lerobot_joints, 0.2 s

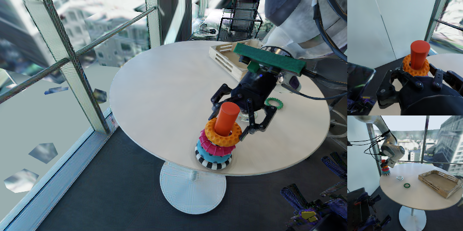R joints 4 19 9 -126 64 118 45, 463 291 115, -22 79 -57, 97 24 -4, 84. Camera 291 530 438, 61 -34 -71, -49 -87 0
{"j1.pos": 4.1, "j2.pos": 18.7, "j3.pos": 8.7, "j4.pos": -126.3, "j5.pos": 63.7, "j6.pos": 118.2, "j7.pos": 44.6, "grip.pos": 95}

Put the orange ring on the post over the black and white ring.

{"j1.pos": 4.4, "j2.pos": 19.2, "j3.pos": 9.2, "j4.pos": -127.0, "j5.pos": 66.7, "j6.pos": 121.0, "j7.pos": 41.9, "grip.pos": 50}
